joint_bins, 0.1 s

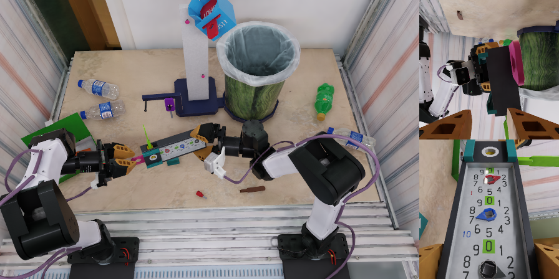R joints 36 102 35 59 -43 -83, 277 33 160, 19 98 -10, 24 5 97, 68. L joints 19 77 47 -75 70 -82, 211 210 191, 21 -92 -34, 96 26 -12, 24. Camera -168 -5 967, 49 0 -87, -2 -100 -1

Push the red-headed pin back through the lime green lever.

119 125 131 108 122 127 74 124 132 125 133 132 148 66
